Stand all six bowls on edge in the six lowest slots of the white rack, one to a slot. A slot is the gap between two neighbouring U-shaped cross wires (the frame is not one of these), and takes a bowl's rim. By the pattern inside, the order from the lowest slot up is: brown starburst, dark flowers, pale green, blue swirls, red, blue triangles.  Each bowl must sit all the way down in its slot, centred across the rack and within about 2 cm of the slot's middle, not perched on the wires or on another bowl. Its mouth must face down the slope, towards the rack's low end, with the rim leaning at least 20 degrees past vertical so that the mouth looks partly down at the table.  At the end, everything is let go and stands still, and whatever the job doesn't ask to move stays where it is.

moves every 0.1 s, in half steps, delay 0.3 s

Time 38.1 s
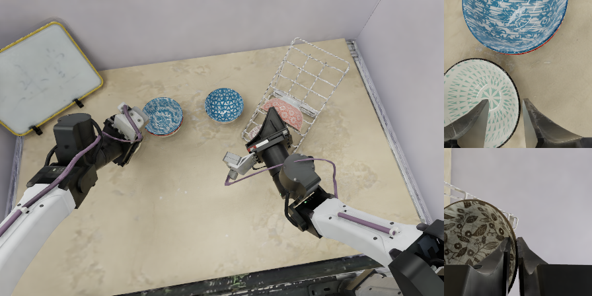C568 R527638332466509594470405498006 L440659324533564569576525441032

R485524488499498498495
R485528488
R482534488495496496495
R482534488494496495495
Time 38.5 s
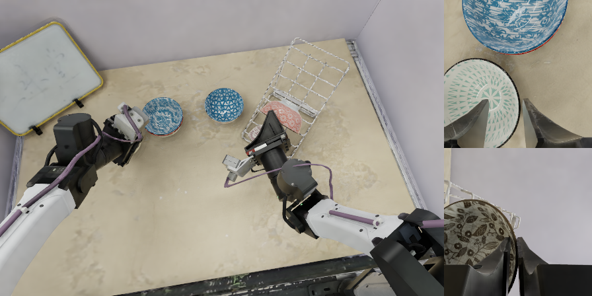C568 R527640331467507594470405496006 L440659324533564569576525441032

R482536488492496496495
R483532490492496496495
R487528492495496496495
R488526493495496496495
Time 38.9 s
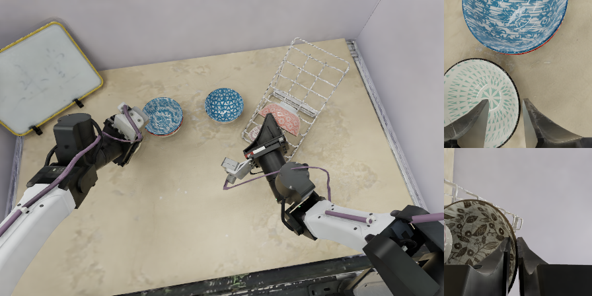C568 R526642330466508594469405497006 L440659324533564569576525441032

R488524493495496496495
R488524493495496496495
R488524493495496496495
R488522493495498496495
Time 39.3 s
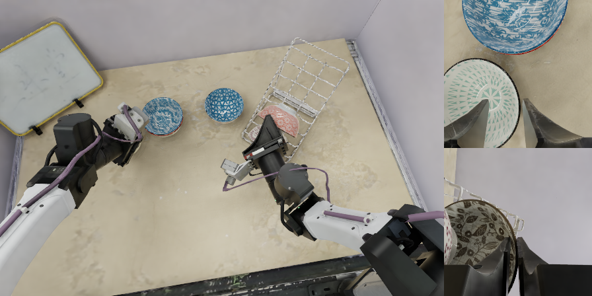C568 R526642330466508594469405497006 L440659324533564569576525441032

R492516496
R496504498
hold
hold
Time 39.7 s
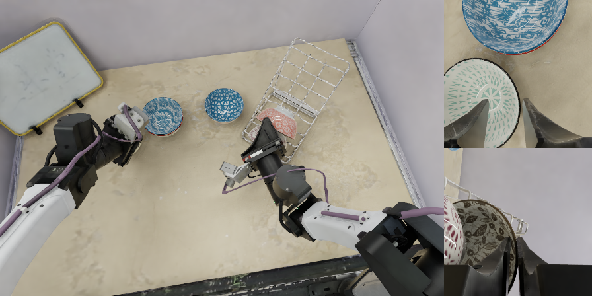C568 R525645329465510593467406498006 L440659324533564569576525441032

R497502499498500501514 L503522498
R497502499498498501510 L505544497
R495510496498498501508 L505560497
R498518497 L500576490
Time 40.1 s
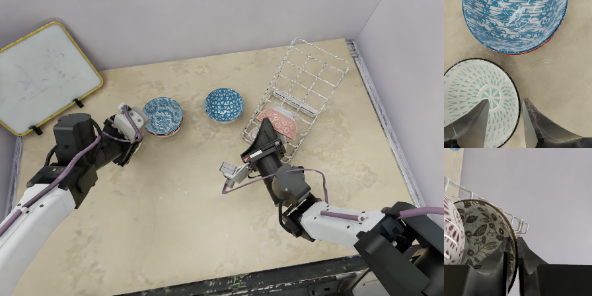C568 R525645329466510593467406498006 L440659324533564569576525441032

R491528487 L499568488
R488534479 L500550490
R483538471 L500530493
R483530468 L499522491
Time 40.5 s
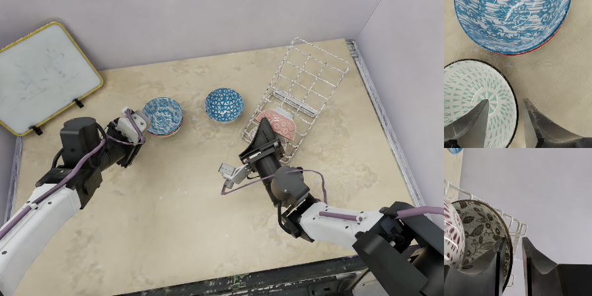C568 R524646329465510593467406498016 L440666325533564569576525441032

R476516465 L499522488
R476512461 L500526486
R496488455501508504500 L499526484493498500500
R523474448498516504500 L499528484493498500500
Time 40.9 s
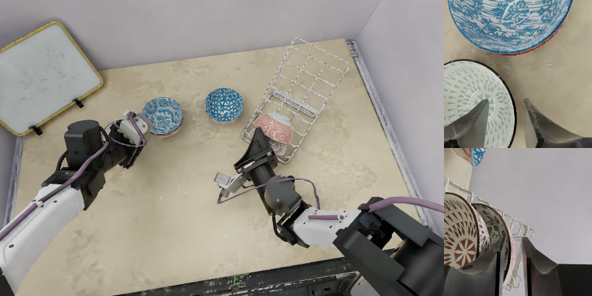C568 R520652323464512593465406499016 L440667326533562571576527441032

R556464447497522502500 L500524486493498500500
R573448451498526504500 L499518488
R582454454496528501500 L499508496
R562486470491524497500
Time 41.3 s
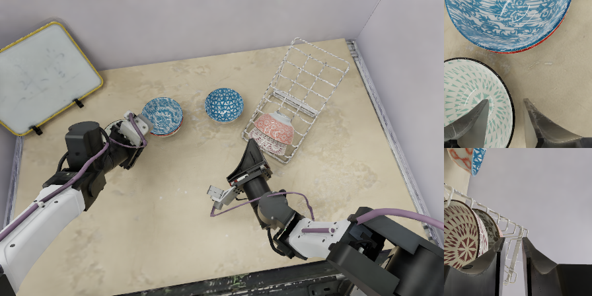C568 R518648315465509593467406496016 L440669324532564570577526441032

R568504476488524493500
R579514480487526492500 L501496502
R596512478486528490500 L501496502
R583502483489524495500
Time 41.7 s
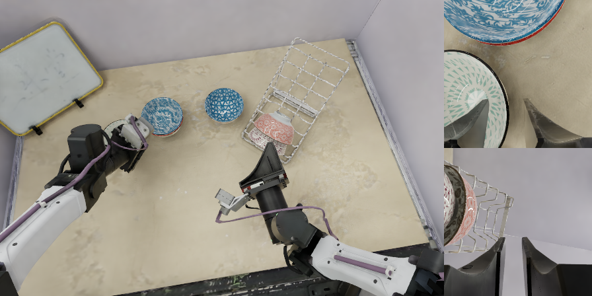C568 R526637309474503596472404496016 L440670323532565569577525441032

R586502488489526495504
R594516492487528492500
R607522490486530490500
R591522491487526492500
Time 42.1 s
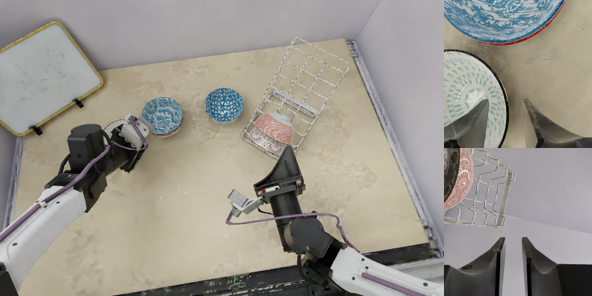C568 R536632305483503598472404498016 L440670323532565569577525441032

R588520491487524492505
R588524491484526491505
R603524491484528491500
R584524492486524493500
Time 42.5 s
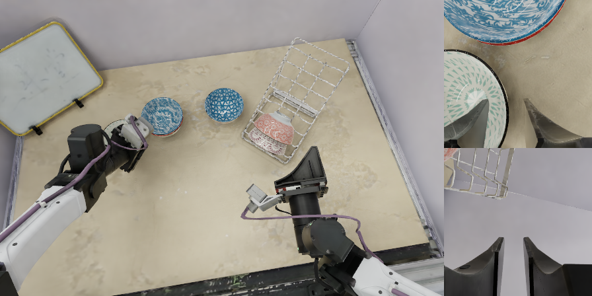C568 R549630304494504600472404502020 L440670323532565569577525441032

R583528490484524491505
R583532490483524490505
R599530489484528491500
R581526488486522493500
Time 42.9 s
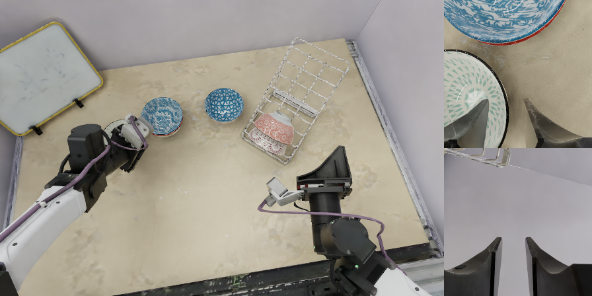C568 R561627302506504600473404505024 L440670323532565569577525441032

R574526488486520493505
R573528489483518492505
R584526489483520492500
R568526490484516494500
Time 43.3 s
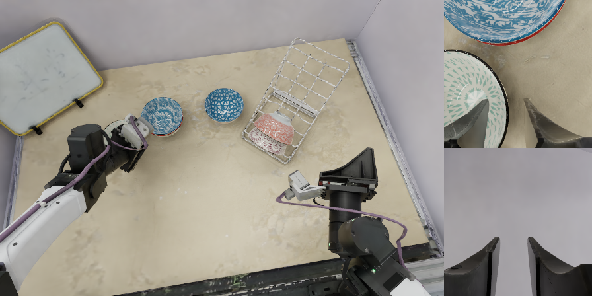C568 R575626300521504598474404509028 L440670323532565569577525441032

R563524489482512495500
R561524490481512494500
R567520488482514495500
R559516491482512495500
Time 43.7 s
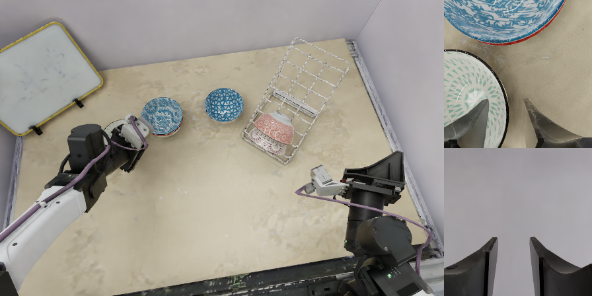C568 R588624297533503594476404512031 L440670323532565569577525441032

R544510494486506497500
R534506496487502499500
R528500498490500500500
R522498500493500500500
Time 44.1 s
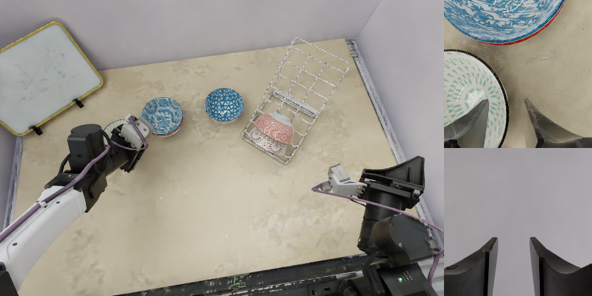C568 R599626295543507590476405519031 L440670323532565569577525441032

R517498500493498500500
R516500502493498500500
R514498500493500500500
R514494500493500500500
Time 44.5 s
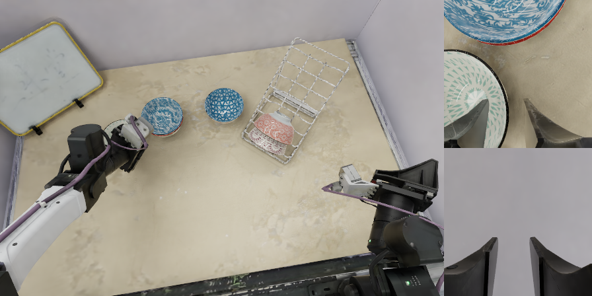C568 R603625293546507589476405520031 L440670323532565569577525441032

R514494500
R513496501
R506500501
R501500504496496501500
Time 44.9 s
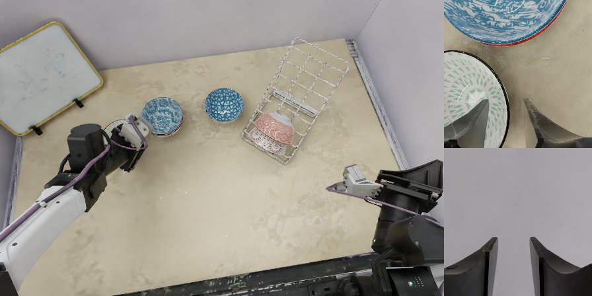C568 R606625293547508588476405521031 L440670324532565569577525441032

hold
hold
hold
hold
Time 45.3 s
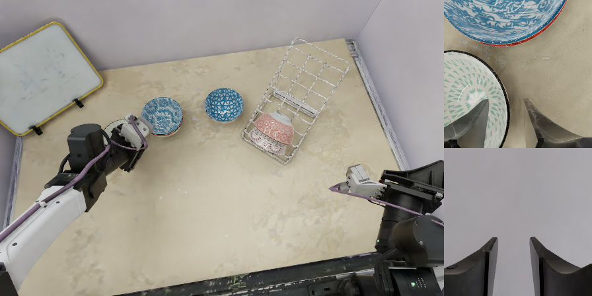C568 R606625292547508588476405522031 L440670324532565569577525441032

hold
hold
R498506501
R500504500
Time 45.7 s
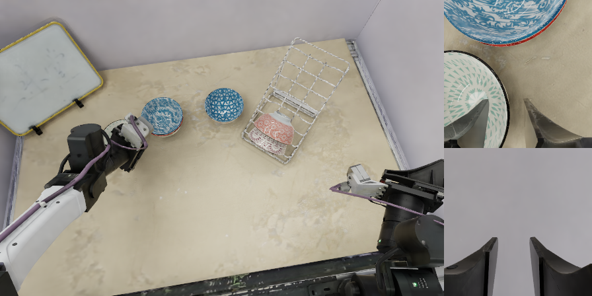C568 R606624293546509588476405522031 L440670324532565569577525441032

hold
hold
hold
hold
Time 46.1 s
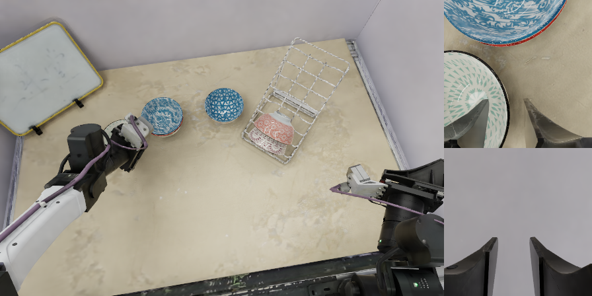C568 R606624293546510588476406523031 L440670324532565569577525441032

L502500499500502500468
L500500500500500500468
L500500500500500500480
hold
hold
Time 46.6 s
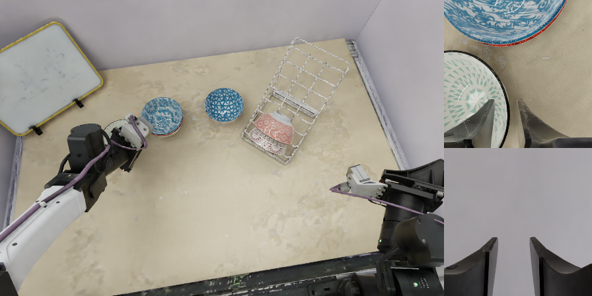C568 R606625293546510588476406523031 L440670324532565569577525441005

hold
L499472498
L499442498
L491412480499490491496
L481384462502480482496
L485364452506470469496
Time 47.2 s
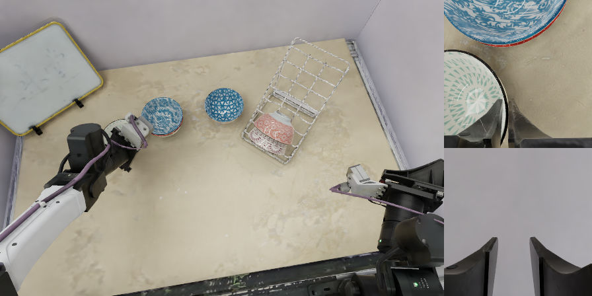C568 R606625293546510588476406523031 L440669323532566568577524441005

L492362452509466463496
L515382458505464458496
L539404461500466454496
L559418472498466451496
